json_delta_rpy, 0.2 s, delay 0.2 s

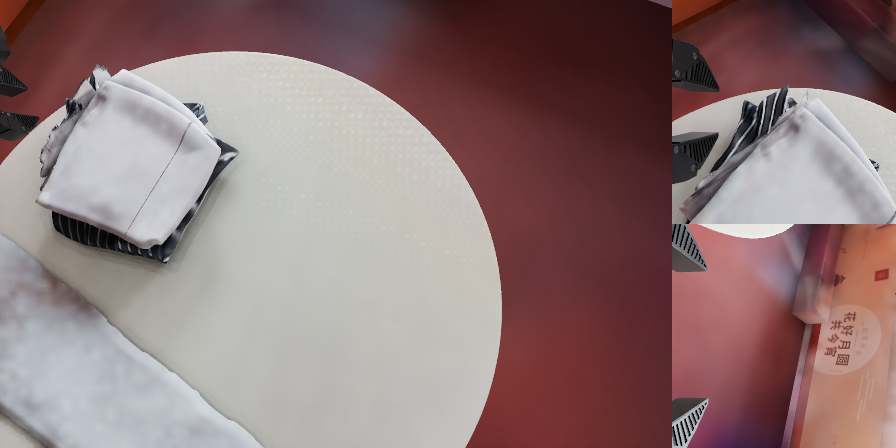R 478 -340 176, 77 21 -60, 26 -97 -1, 108. L 532 607 131, 44 -1 -90, -70 -63 -34, 39. Camera 200 32 957, 35 12 -93, 33 -94 0

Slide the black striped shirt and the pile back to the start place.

{"left": {"position": {"x": -0.3, "y": -0.8, "z": -11.4}, "rotation": {"roll": 4.8, "pitch": -1.4, "yaw": -6.1}, "grip": 0.37}}
